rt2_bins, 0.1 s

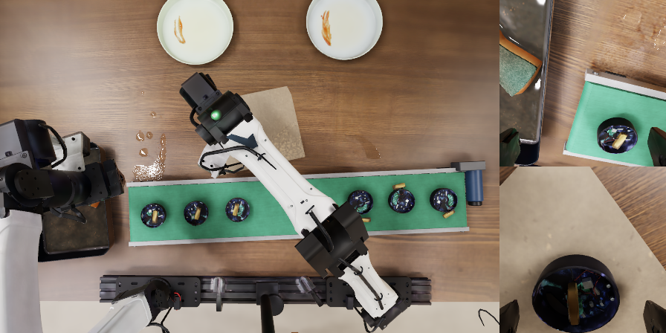R 369 75 33, 1 0 -100, 46 89 1, 83. L 256 333 138, -1 0 -100, 31 -95 0, 82. Camera 288 32 749, 1 0 -100, 0 -100 0

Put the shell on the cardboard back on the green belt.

0 128 128 128 128 128 128 29 128 128 128 128 128 128 30
